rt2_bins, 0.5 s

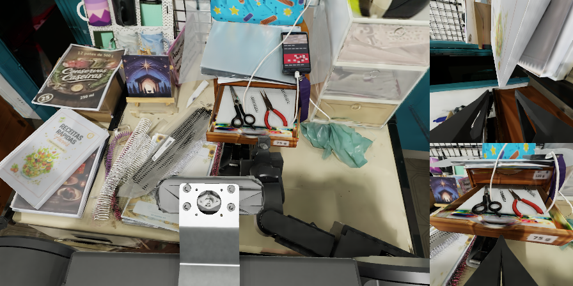R 405 -90 155, 95 5 -32, 5 -100 -1, 0. L 299 668 65, 97 -7 -23, -24 -3 -97, 46. Camera -4 -17 841, 52 5 -85, 3 -100 -4

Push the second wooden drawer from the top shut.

0 174 121 127 128 127 128 255 144 128 122 127 125 128 140
